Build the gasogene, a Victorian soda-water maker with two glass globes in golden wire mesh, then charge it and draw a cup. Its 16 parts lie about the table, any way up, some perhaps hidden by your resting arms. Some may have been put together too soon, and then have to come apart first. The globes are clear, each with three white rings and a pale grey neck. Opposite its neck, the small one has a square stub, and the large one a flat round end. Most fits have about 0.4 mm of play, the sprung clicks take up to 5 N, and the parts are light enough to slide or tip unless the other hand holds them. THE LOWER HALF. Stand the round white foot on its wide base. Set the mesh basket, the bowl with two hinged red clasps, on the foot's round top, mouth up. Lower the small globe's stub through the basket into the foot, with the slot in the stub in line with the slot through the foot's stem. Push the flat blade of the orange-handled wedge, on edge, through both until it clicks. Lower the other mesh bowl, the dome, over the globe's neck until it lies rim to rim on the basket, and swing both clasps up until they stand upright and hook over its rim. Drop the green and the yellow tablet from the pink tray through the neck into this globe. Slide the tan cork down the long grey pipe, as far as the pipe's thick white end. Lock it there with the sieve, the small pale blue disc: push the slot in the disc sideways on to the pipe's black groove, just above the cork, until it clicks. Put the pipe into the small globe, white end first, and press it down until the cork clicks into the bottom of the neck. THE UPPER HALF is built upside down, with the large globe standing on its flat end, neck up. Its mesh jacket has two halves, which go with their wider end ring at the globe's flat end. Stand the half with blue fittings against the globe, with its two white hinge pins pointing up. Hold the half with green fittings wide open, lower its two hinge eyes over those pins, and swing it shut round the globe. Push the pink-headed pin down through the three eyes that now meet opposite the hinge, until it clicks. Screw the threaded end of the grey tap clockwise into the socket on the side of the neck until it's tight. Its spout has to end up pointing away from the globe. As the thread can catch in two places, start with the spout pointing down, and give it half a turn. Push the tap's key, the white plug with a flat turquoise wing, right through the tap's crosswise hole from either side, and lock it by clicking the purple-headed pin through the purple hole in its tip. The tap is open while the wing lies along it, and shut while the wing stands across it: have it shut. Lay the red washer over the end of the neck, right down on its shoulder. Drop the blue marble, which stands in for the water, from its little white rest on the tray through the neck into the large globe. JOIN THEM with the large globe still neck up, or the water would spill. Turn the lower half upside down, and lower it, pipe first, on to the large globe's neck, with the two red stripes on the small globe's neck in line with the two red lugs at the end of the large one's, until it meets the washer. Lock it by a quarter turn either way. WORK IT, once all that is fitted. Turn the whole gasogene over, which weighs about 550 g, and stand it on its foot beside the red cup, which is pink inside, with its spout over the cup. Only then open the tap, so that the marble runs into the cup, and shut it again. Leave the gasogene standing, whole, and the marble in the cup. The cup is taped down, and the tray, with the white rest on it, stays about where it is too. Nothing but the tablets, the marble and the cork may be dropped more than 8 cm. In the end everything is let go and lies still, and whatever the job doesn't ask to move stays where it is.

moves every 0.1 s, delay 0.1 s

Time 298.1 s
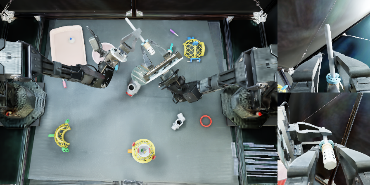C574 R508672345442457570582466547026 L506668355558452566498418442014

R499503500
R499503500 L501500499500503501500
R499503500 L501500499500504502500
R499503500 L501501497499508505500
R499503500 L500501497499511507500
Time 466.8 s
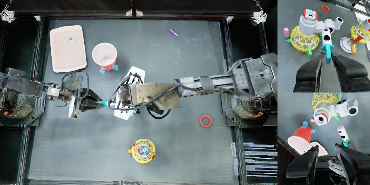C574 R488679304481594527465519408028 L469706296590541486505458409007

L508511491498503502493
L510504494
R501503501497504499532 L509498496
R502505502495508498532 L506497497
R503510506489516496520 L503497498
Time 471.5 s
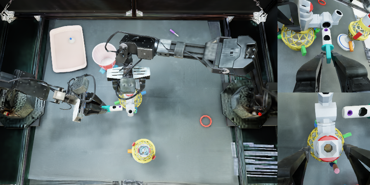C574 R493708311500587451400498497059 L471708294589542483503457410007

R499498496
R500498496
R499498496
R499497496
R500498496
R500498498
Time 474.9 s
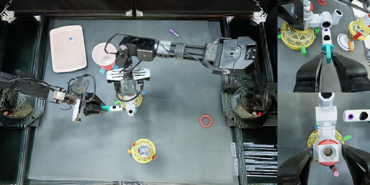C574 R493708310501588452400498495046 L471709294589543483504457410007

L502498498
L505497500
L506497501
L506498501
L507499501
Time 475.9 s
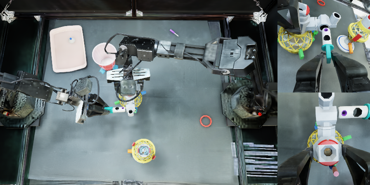C574 R493708310501587452400498495046 L474708293589543483503458409007

L501500503
L501500503
L501499503
L501500502
hold
hold
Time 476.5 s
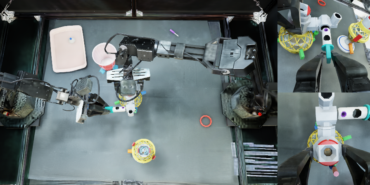C574 R493708310501587452400498495046 L474708293589543484504458410007

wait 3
L497501501
L494500501
L494500501
L496500500
L498501500
L500501500
L502501500
hold
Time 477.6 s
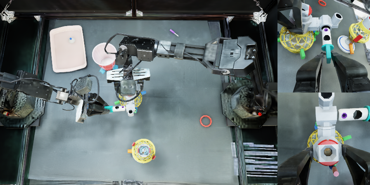C574 R493708310501587452400498495046 L474708294589543484504457410007

hold
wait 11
L501500501501500500493
L501500500
L502500500
L504500501
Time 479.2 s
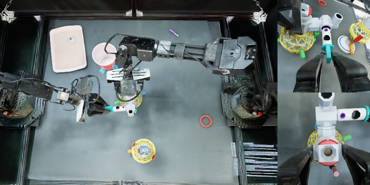C574 R493708310501587452400498495046 L475708294589543484504458409007

L504500500
L506500501
L507500501
L506500501
L505500500
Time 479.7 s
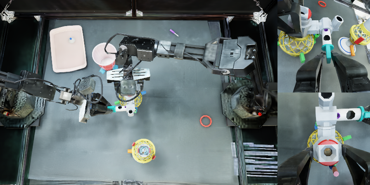C574 R493708310501587452400498495046 L477708294589543484504458409007

L502500501
hold
hold
hold
hold
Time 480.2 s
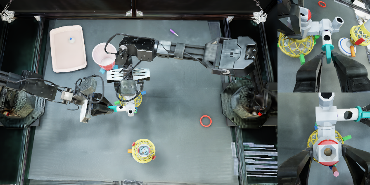C574 R493708310501587452400498495046 L478708294589543484504458409007

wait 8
L502500500
L503499500
L506500500
L508501500
L510501500
L511501500
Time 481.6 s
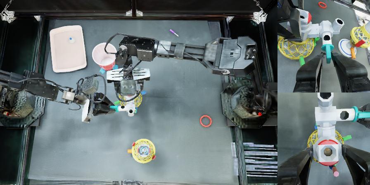C574 R493708310501587452400498495046 L480708294589543484504458409007

L511501500
L511500500
L507501500
L508500500
L508500500
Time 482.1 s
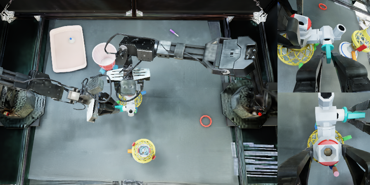C574 R493708310501587452400498495046 L484708294589543484504458409007

L507500500
L507500500
L507500500
L506500500
L504501500
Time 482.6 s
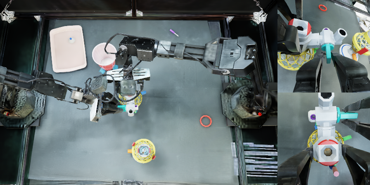C574 R493708310501587452400498495046 L486708295589543484504458409007

L503500500
L502501500
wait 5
R500500501500501500514
R500500501500500500513
R500499500500500500511
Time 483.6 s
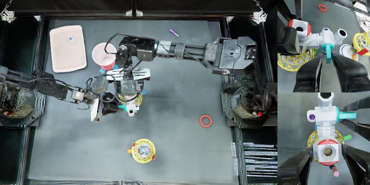C574 R493708310500587451400498495051 L487708295589543484504458409007

R502501501
R502497503
R502494505
R501485511
R501477517
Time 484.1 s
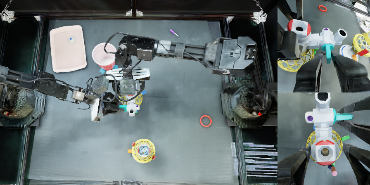C574 R493706310501587451400497494057 L487708295589543484504458409007

R501475520
R501477521
R501486515
R501495509
R501501505
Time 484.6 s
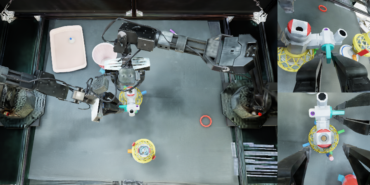C574 R493696315500587451400497494057 L487708295589543484504458409007

R502502504
R502502504
R502503504
R502502503
R501502503
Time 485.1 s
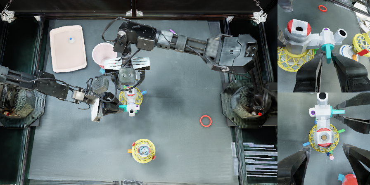C574 R493697315501587451400498494057 L487708295589543484504458409007

hold
hold
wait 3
R500496503
R501493506500501500500
R506491515500508501500
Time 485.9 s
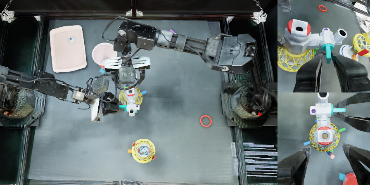C574 R493696316501587451400498494057 L487708295589543484504458409007

R510492523500514501500
R519496530500524501471
R524501533501530502471
R527505535501534502482
R528508534501535502500
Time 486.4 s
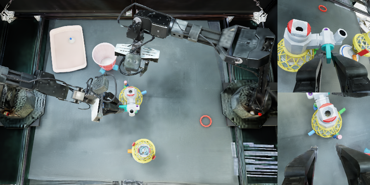C574 R501698330484588455405499530029 L487708295589543484504458409007

R529509534500535502500
R529510534500534501500
R529512533500535501500
R528512533501535501500
R528512533501535501500
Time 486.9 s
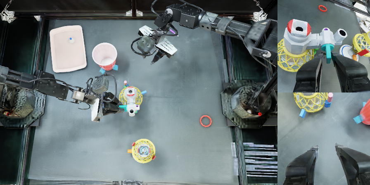C574 R513703345465588467430498571029 L487708295589543484504458409007

R529513534501534501500
R530513534500534501500
R530513535500535501500
R529513535501535501500
R529514535501535500500
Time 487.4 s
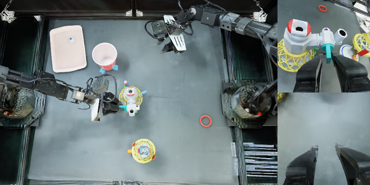C574 R527709362452587494482497598029 L487708295589543484504458409007

R530515534501535500500
R531515535501534500500
R531515536501534500500
R531515536501534500500
R530514534502532499500
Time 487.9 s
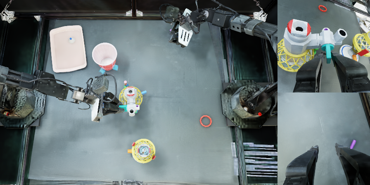C574 R539714378455587519537499593029 L487708295589543484504458409007

R530515532502531499500
R524514524502523498500
R518513517501516498500
R511510508500507498500
R506508502
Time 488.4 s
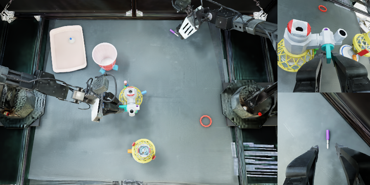C574 R547717388464587534565497576029 L487708295589543484504458409007

R503506500
R503505499
R502505499
R502505499
R502505499
R501503499
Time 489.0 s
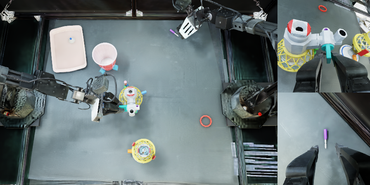C574 R548718388465587534566497575029 L487708295589543484504458409007

R501502499
hold
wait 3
R499503501
R497506502500501500500
R494512506501502501500
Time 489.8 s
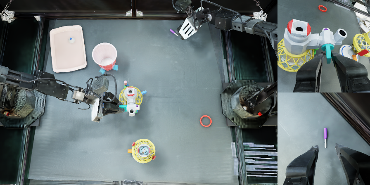C574 R548720388465587534566497575029 L487708295589543484504458409007

R491516507
R489516508
R487513507501500501500
R488507508
R488504507
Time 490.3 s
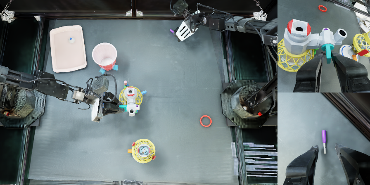C574 R547728391467588535569497572029 L487708295589543484504458409007

R489502507
R489502507
R490499506502499501500
R490499505502499501500
R490500506502498501500
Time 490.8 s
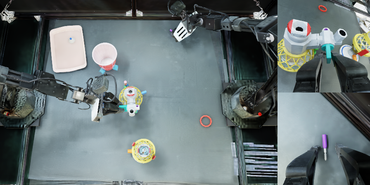C574 R545731392467588535569497572029 L487708295589543484504458409007

R491499506
R491500504
R492500503
R493500502
R495500501
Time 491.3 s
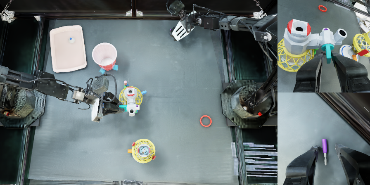C574 R544732393466587536569497572029 L487708295589543484504458409007

R495500500
R495500500
R495500500
R495500500
R495500500
R495500500
R495500500
R495500500
R495500500
R495500500
R495499500
R495500500
R495500500501499500472
R496500499501499500471
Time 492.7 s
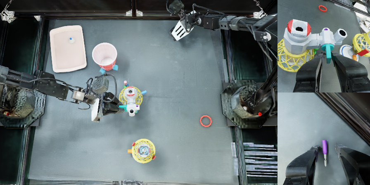C574 R543732393466587536569497572022 L487708295589543484504458409007

R499500501501499500484
R502500501500500500494
R502500501500501500494
R502500501500501500494
hold
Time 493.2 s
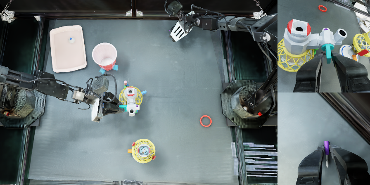C574 R542732393465586536568497573007 L487708295589543484504458409007

hold
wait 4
R501494501
R501488500
R500478500
R498469501
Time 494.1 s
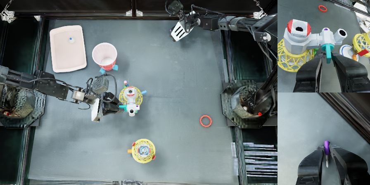C574 R543731393467587535569497573007 L487708295589543484504458409007

R494465502502499502494
R493467502502498502494
R493476503502499502494
R494483502502499502494
R494487501502499502494
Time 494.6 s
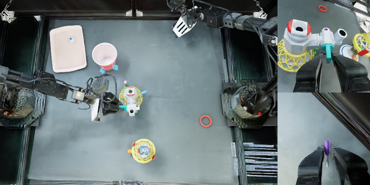C574 R544724393467588534568497573007 L487708295589543484504458409007

R493487502503499502494
R493487502503499502494
R493488501503499502494
R494491501
R495494500
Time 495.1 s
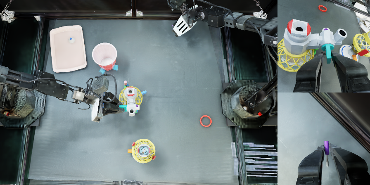C574 R544722393466587536568497573007 L487708295589543484504458409007

R496497499
R497499499
hold
hold
hold
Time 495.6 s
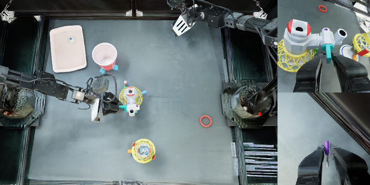C574 R543721393465586536568497573007 L487708295589543484504458409007

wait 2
R498501495
R495503488
R492507476
R491513464
R494513470
R495513471
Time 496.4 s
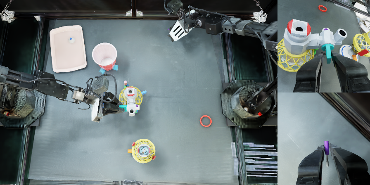C574 R538721386464586537569497572007 L487708295589543484504458409007

R497513472
R497513472
R499512478499498497494
R501513483500498498494
R503514486
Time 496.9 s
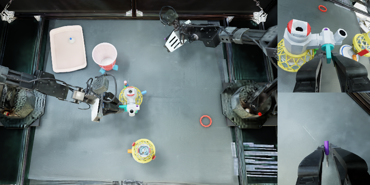C574 R535724377464586537569497573007 L487708295589543484504458409007

R502514486
R502514486499499497494
R504514489498499497494
R506517491498499496494
R507520493498499497494
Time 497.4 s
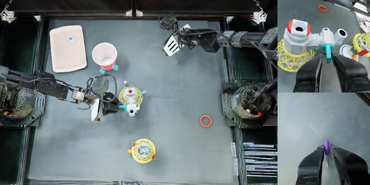C574 R533726374463585538569497572007 L487708295589543484504458409007

R507520494498499497494
R508518494498499497494
R508517494498500497494
R508515494498500497494
R508514494498499496494
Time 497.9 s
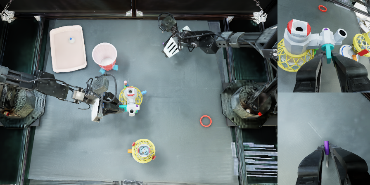C574 R533728374463585538569497572007 L487708295589543484504458409007

R508513494498499496494
R508513494498499497494
R508512494498500497494
R508512494498500497494
R506510495498500497494
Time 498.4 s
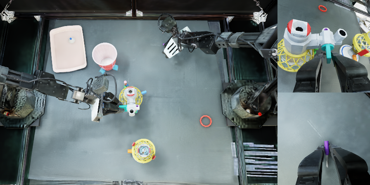C574 R534730373464585538569497573007 L487708295589543484504458409007

R503506497
R502503498
R501502499
hold
hold
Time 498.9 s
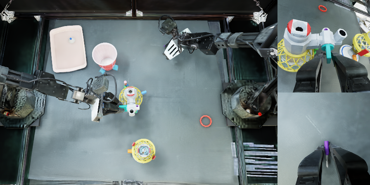C574 R535731372465586537569496573007 L487708295589543484504458409007

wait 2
R500499500500500500522
R500500500500500500522
R500499500500500500516
hold
R500497500
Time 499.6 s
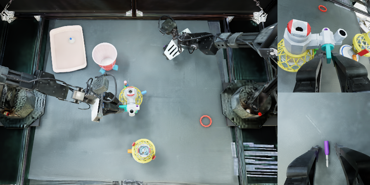C574 R535732372466587537568496573027 L487708295589543484504458409007

R500494501
R499488501498500498500
R498483502495500495500
R495477505489502489500
R492473507484502485500
